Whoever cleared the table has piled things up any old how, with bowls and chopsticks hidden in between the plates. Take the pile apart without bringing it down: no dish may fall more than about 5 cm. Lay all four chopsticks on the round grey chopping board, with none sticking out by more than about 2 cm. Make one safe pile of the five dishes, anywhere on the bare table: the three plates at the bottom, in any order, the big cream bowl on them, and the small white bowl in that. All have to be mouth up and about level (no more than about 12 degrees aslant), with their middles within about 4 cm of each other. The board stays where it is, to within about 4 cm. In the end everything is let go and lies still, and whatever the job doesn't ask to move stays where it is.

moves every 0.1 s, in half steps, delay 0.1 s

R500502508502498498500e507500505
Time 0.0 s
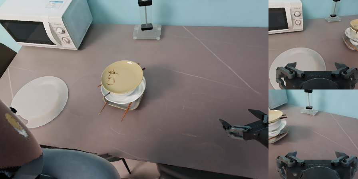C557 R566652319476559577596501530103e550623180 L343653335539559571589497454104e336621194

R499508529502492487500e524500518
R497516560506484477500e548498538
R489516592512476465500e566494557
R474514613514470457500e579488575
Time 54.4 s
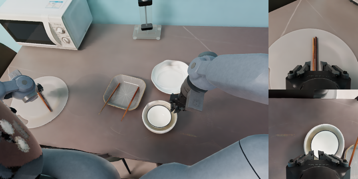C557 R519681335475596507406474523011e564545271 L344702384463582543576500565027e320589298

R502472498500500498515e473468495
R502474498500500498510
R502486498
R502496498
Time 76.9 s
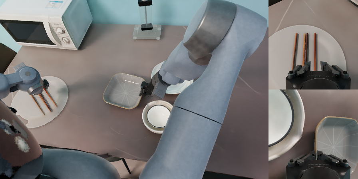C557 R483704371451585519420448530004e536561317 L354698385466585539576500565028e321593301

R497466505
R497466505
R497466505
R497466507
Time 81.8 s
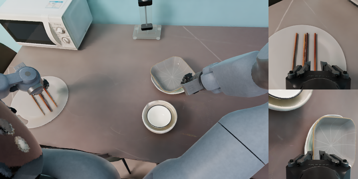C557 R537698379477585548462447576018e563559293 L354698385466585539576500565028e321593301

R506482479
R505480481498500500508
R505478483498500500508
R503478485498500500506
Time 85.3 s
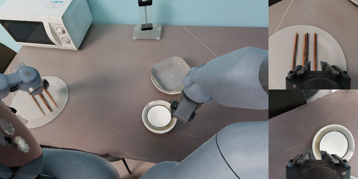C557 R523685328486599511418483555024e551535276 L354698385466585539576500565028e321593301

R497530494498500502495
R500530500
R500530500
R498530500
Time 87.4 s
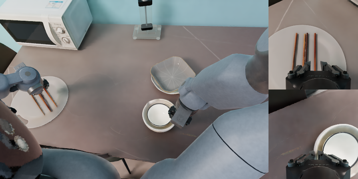C557 R521697328486599509418483555009e554542286 L354698385466585539576500565028e321593301

R498470500
R498470502
R498470500
R498468502
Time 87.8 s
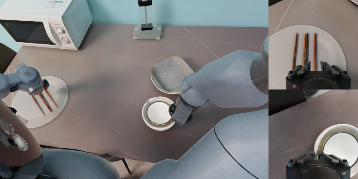C557 R521691328486599509418483555009e553538281 L354698385466585539576500565028e321593301

R496468501
R498470500
R498470500
R498468502
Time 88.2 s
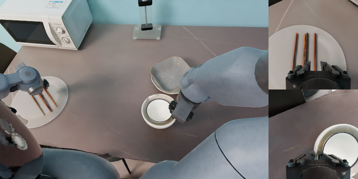C557 R521685328486599509418483555009e551535277 L354698385466585539576500565028e321593301

R498468502
R498470502
R498470500
R498470502
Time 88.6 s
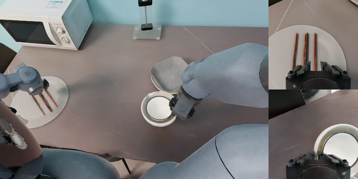C557 R521679328486599509418483555009e550532273 L354698385466585539576500565028e321593301

R498480502
R498492502
hold
hold
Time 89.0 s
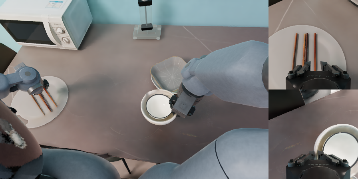C557 R521677329486599509418483555009e549531272 L354698385466585539576500565028e321593301

R505498515502504500492e502502502
R523498557506516497492e502510522
R541498612509530492492e503522548
R553498653510542490492e503534569
R548498668509550494492e503544581
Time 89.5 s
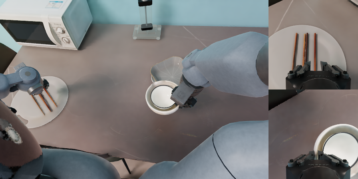C557 R528678346493599515431484570009e549535279 L354698385466585539576500565028e321593301

R539500664506554499492e501552583
R523502646503554504492e502556577
R510504620501548508492e502554567
R500502589500538508492e501544549
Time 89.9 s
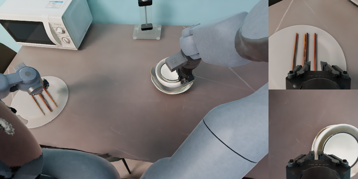C557 R532679374496599517463483591009e550544293 L354698385466585539576500565028e321593301

R498500555499524506492e500530531
R497498529500508502492e500512512
R502496510
R501496506
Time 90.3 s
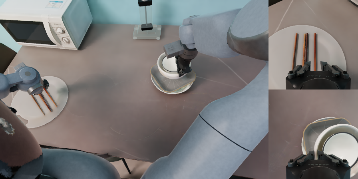C557 R532680380496599516473484595009e550549299 L354698385466585539576500565028e321593301

R499494506
R499494506
R499494506
R501496506
R501496504
R501498504
hold
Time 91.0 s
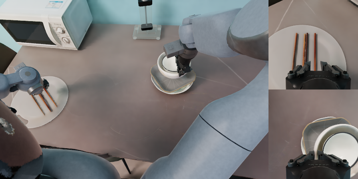C557 R532679381496599516473483595009e550549299 L354698385466585539576500565028e321593301

hold
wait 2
R498512500
R498524500
R497528496
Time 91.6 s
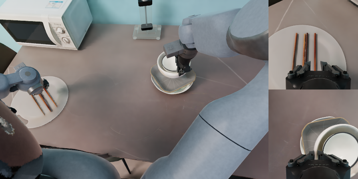C557 R531681381496598517473483595009e550550300 L354698385466585539576500565028e321593301

R500528498
R500528498
R502530498
R502530498
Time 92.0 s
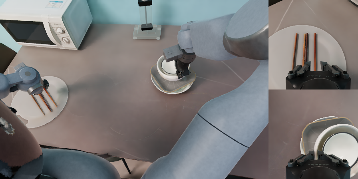C557 R531686381496599517473483595009e550553302 L354698385466585539576500565028e321593301

R502528498
R500520498
R500514500
R500508500500500500514
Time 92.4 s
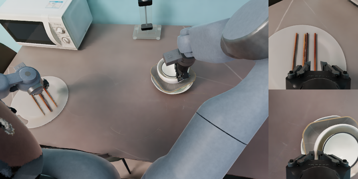C557 R531690381496599516473483595009e550555304 L354698385466585539576500565028e321593301

R502504500500500500510
R502504498498500500507
R501506496
R500494492
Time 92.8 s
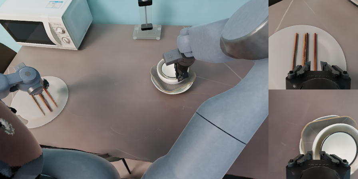C557 R532690382496598517473482595018e549555303 L354698385466585539576500565028e321593301

R500482488
R502474489
R504476487
R504476487
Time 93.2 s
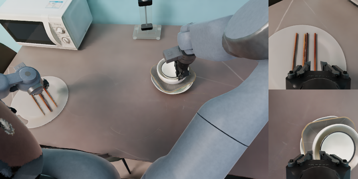C557 R532685381496598517473483595018e550552301 L354698385466585539576500565028e321593301

R502478487
R503480483
R505480481
R505478483
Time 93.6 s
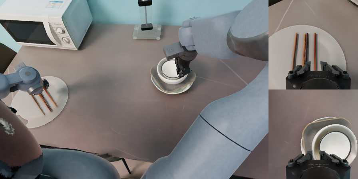C557 R532679380496598517473482594018e550549298 L354698385466585539576500565028e321593301

R503478483
R503480483
R505480481498502500508
R505480481498502500508
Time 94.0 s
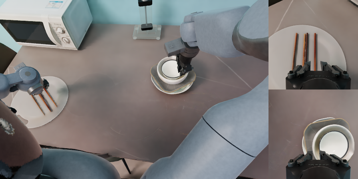C557 R532674378496598517473482595020e551546294 L354698385466585539576500565028e321593301

R505480481498500500506
R503490485
R502502489
R502508489
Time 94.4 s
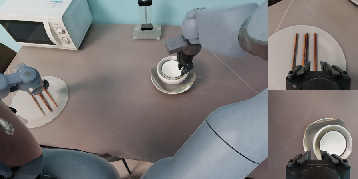C557 R532670377496598518473482594026e552545292 L354698385466585539576500565028e321593301

R502508489
R502508489
R502508489
R502506491
R501504496
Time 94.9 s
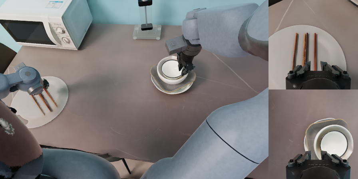C557 R533671376496598517473482595026e552545292 L354698385466585539576500565028e321593301

hold
hold
hold
hold
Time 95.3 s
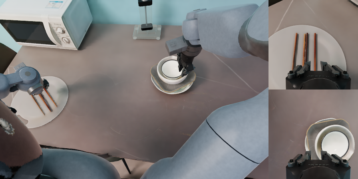C557 R533671376496599517473483595026e552545292 L354698385466585539576500565028e321593301

hold
hold
hold
hold
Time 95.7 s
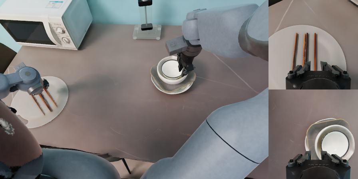C557 R533671376496599517473483595026e552545292 L354698385466585539576500565028e321593301

hold
hold
hold
hold
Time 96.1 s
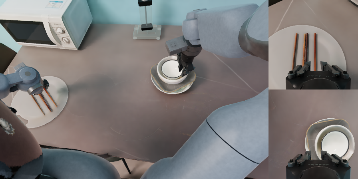C557 R533671376496599517473483595026e552545292 L354698385466585539576500565028e321593301

hold
hold
hold
hold
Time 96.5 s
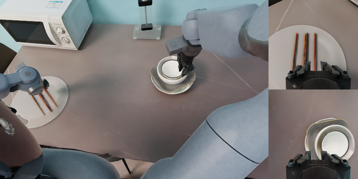C557 R533671376496599517473483595026e552545292 L354698385466585539576500565028e321593301

done
